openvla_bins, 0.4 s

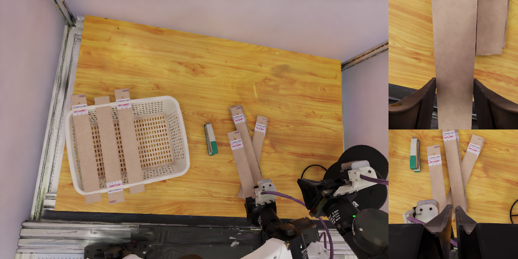R 278 133 561, -24 -62 74, 97 -11 22, 4. L 204 254 771, -18 -39 90, 97 -23 10, 43. Camera 827, 19 -13 -97

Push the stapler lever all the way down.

140 132 114 137 128 132 13 141 85 134 133 140 123 1
